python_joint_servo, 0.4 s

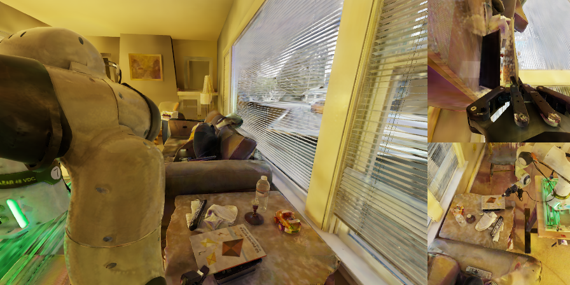R joints -37 84 -13 -100 99 78 -92, 431 -133 80, 75 66 -2, 1 2 100, 5. Camera 357 -489 587, 24 93 -28, 97 -25 2
arm.servo_j([-0.647, 1.458, -0.232, -1.753, 1.736, 1.358, -1.602])
arm.gripper.move(0.005)

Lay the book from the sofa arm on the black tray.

arm.servo_j([-0.679, 1.542, -0.199, -1.656, 1.746, 1.371, -1.575])
arm.gripper.move(0.000)
